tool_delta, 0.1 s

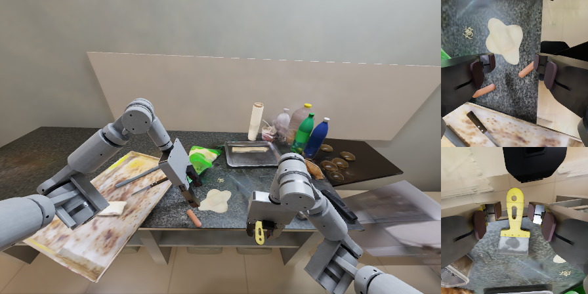R 204 712 309, 1 100 4, -98 0 20, 69. L -88 614 442, 34 94 0, 0 0 -100, 102. Base. Camera 724, 2 60 80, 100 -4 0

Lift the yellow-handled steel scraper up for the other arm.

R498501488500500500499 L500500500500500500499 B500500500
